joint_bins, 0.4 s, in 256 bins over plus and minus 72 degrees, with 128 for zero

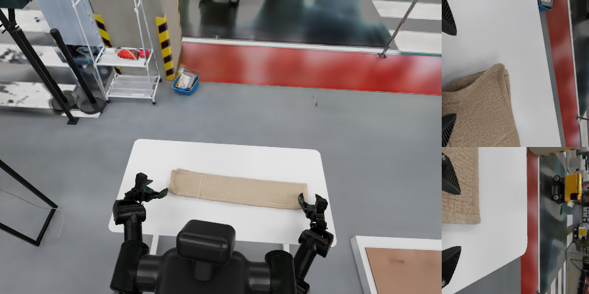R joints -2 -12 -32 -85 1 19 32, 519 -513 52, 91 -4 -40, -4 -100 1, 70. L joints -2 10 16 -108 -16 46 -54, 510 299 74, 71 -38 -59, -43 -90 7, 96. Camera -124 -39 1370, 57 2 -82, 6 -100 2

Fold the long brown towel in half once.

128 129 128 133 126 119 127 173 128 128 128 128 128 128 128 255
